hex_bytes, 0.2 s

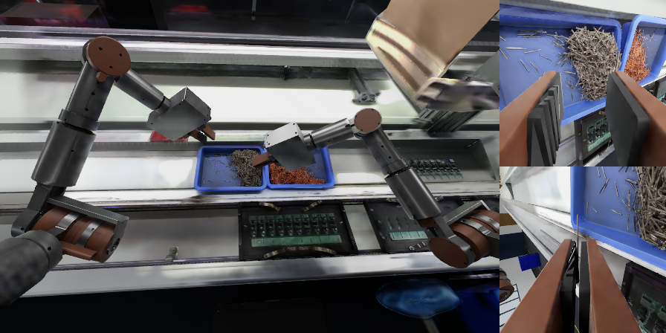R 46 456 306, -82 57 -4, 57 82 4, 2. L -104 441 383, 59 80 7, 80 -59 2, 24. Camera 597, 4 84 54, 100 -5 0

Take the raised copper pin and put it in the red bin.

800800800800800800FFF689A2694059B7AA7DEAB4
